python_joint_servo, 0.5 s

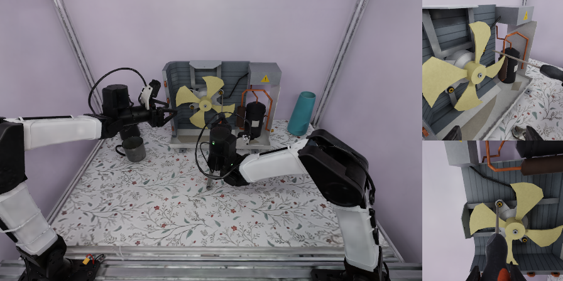R joints 56 119 75 49 60 90, 413 -48 248, 100 -7 5, 5 6 -100, 28. L joints -19 99 70 17 30 6, 456 142 278, 62 -76 -19, -77 -64 0, 60. Camera -176 -38 661, 77 4 -64, 4 -100 -1
right.servo_j([0.970, 2.075, 1.302, 0.850, 1.042, 1.573])
right.gripper.move(0.028)
left.servo_j([-0.340, 1.731, 1.213, 0.293, 0.521, 0.099])
left.gripper.move(0.060)

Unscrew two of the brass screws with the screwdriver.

right.servo_j([0.954, 2.122, 1.362, 0.831, 1.024, 1.572])
right.gripper.move(0.000)
